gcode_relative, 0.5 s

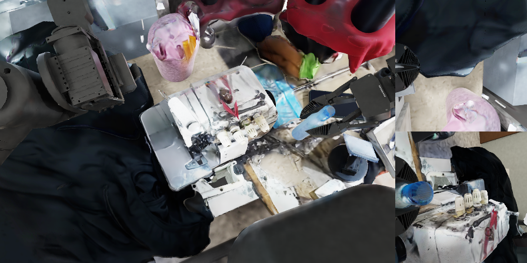R 267 -232 158, 15 81 -57, 99 -17 2, 31. L 479 101 195, 39 -13 -91, -5 -99 13, 0. Camera 149 74 698, 33 -14 -93, -39 -92 0

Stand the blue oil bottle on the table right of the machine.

T1 G91 G1 X13.6 Y-34.9 Z-59.7 A0.5 B0.3 C-3.4 S20.2
T2 G91 G1 X7.3 Y-65.9 Z-43.2 A-0.4 B12.8 C1.9 S0.5
